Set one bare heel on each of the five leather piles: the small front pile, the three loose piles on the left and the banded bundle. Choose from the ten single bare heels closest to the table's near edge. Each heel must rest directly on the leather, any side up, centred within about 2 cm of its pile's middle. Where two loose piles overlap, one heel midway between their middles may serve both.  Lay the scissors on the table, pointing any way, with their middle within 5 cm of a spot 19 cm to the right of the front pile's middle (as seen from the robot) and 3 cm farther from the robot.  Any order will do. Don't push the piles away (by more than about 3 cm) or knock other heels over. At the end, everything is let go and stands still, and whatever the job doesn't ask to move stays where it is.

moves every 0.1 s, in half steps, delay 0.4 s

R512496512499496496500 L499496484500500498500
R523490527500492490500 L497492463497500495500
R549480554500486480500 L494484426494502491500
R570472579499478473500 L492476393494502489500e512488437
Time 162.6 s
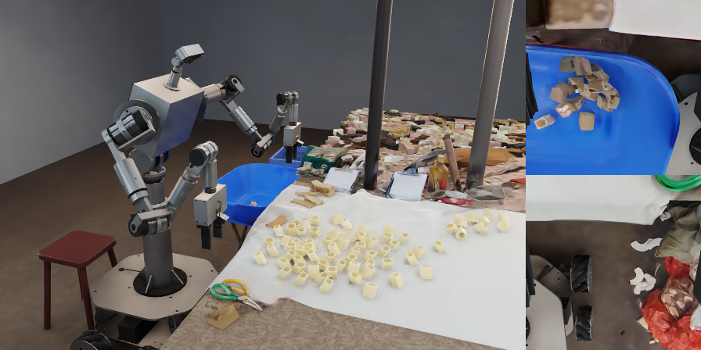C520 R458680590500600499467499406072e419663592 L532681801498600499467499406072e503665822

R578466590498474469500e538496534 L491472378494504487500e514482429
R584462594499474465500e533496531 L492470374492504486500
R584462594499472465500 L490470370492504486500
R585462596499472465500 L489468367493504484500
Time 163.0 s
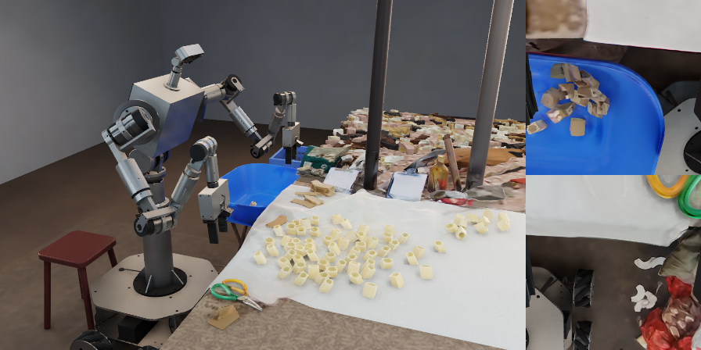C520 R465677597510599497474500403072e422663595 L531679790503600499467500405072e504664815

R578466592498474469500 L487468369492504486500
R573466587497476471500 L489468369494504487500
R551476563500484480500 L490468372495504485500
R529486538500490488500 L488468371493504484500
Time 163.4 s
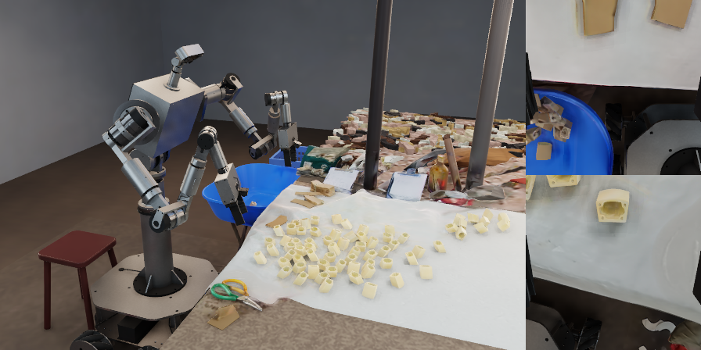C520 R484670617536593500495502400072e429663603 L530673763513599495466500406072e505659798

R515492519499494494500 L487468369492502486500
R505498507 L488468371494502487500e500444437
R503498505 L489466369494504487500e500438439
L490464372494504487500
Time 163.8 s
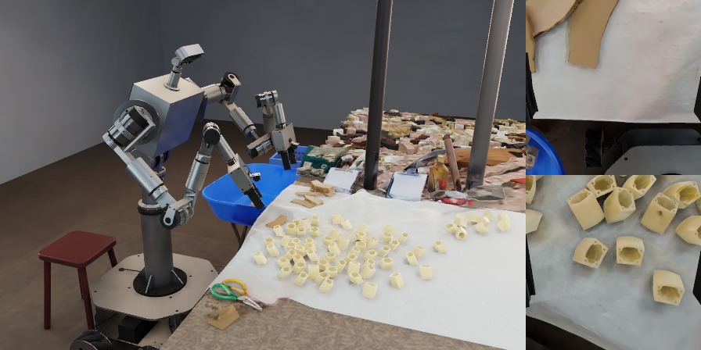C520 R497664632553585506511500401072e433663611 L528667736524597491464500407072e504652781

L487468377494504487500
L485470385494504487500
L489476418496502491500e495446464
L491484449497502495500e507456483
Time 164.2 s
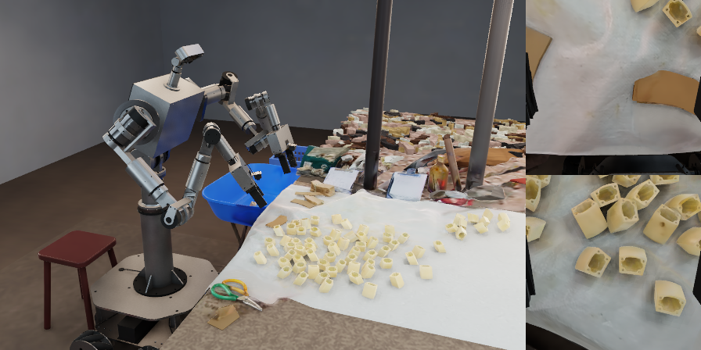C520 R498663633554584506512499401072e433663611 L527661708534593487463501407072e503641767

L498492477
L495496493
L495498495
L495498495
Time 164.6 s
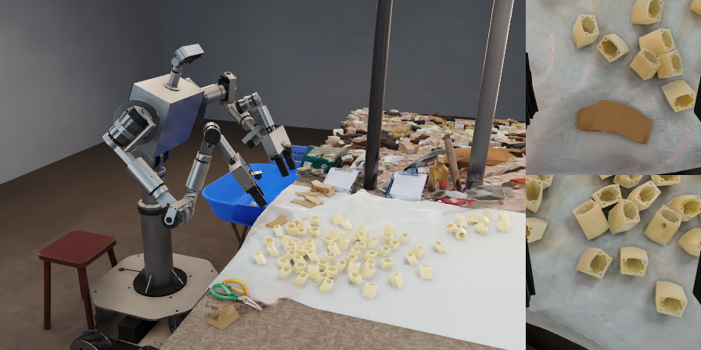C520 R498663634554584506512499401072e433663611 L525656687542589484462501408072e499629757

L494498497
L496498497
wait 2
R492510488499500504500 L494508491496508499500
R486518479501500506500 L490518486494514497500
R474536456499500514500 L481538474493532495500
R460554433498502522500 L473554460489548494500e527546550
R455558428498502522500 L470568457485554491494e531550563
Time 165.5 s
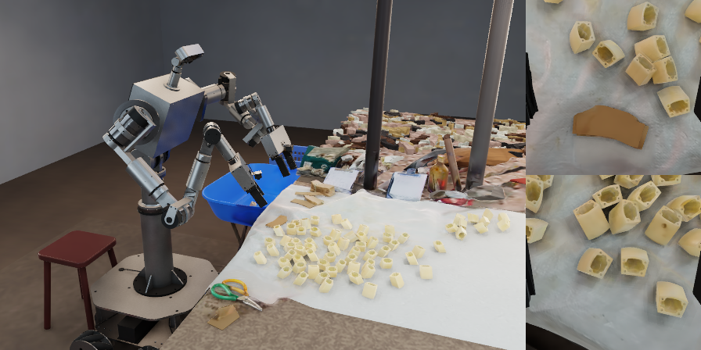C520 R498663634554584506513499401072e432663611 L525655685542589482461501408072e500628757

R455556428498500522500 L468574457486558489494
R467542447499500516500 L464578456485560491495
R481524470498500508500 L466576455485560491500
R490512486 L464578452483560491495
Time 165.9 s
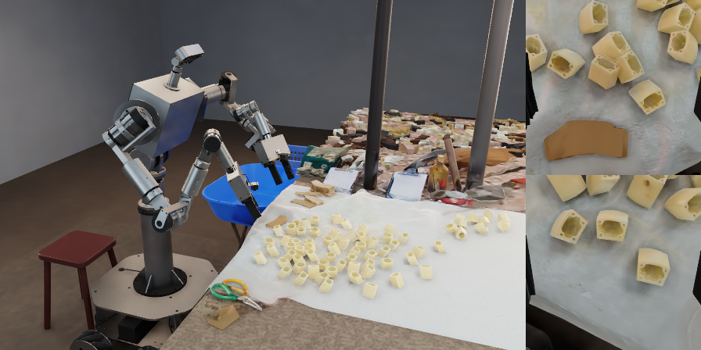C520 R492672623544590505512500401072e427665605 L519663677538585463436496423070e503636764

R496504497 L464582452483560491500
L472574456487554491500
Re500494488 L480560457487550491500
Re499494485 L490540469491534494500
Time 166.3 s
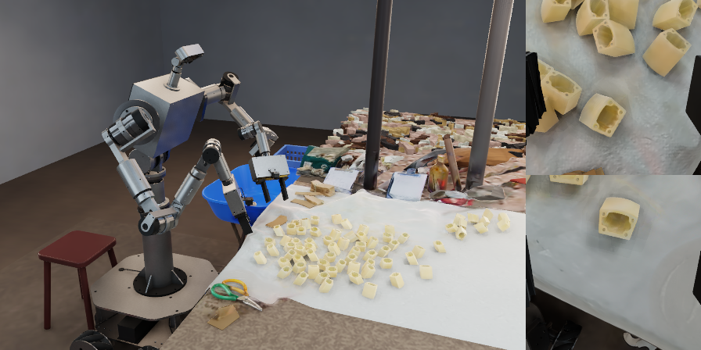C520 R485679614534594504513500401072e421666599 L511679665521576438407495463063e506646777

L499522484496518497500
L498506491498508500500
hold
hold
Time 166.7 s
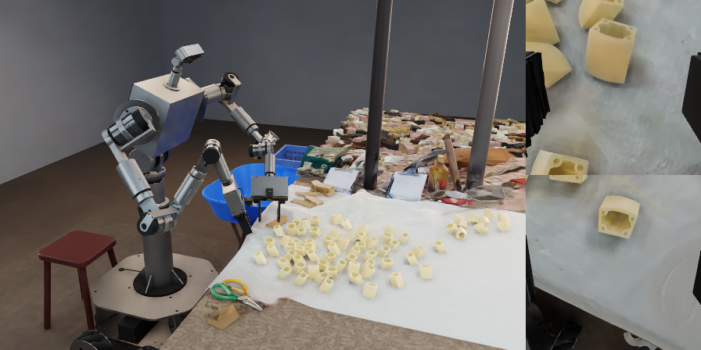C520 R485679614534594505513500401072e420666598 L505694656498568427400499503061e507649782

hold
hold
hold
hold
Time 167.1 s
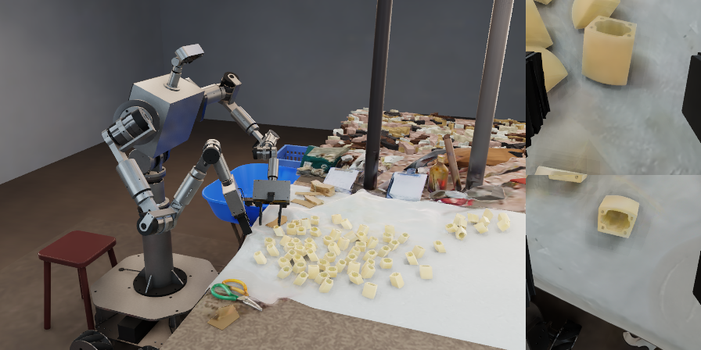C520 R485679614534594504513500401072e420666598 L505696654494568427400500508061e507648781

L502510488
L500520478
L498534457
L497546440500502498500
L495540450
L495528464
